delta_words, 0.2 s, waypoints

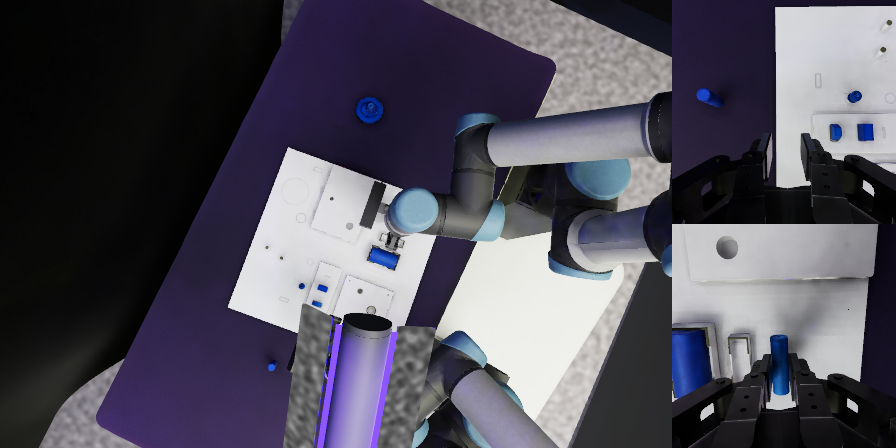R 133 1289 108, 0 100 0, 33 0 94, 14. L -47 1226 -135, -33 93 13, 35 -1 94, 24. Camera 1343, 0 100 8, 100 0 0

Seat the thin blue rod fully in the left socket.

R left 8 down 2 near 40 cw 1 close 14 L right 0 tipaway 0 open 1
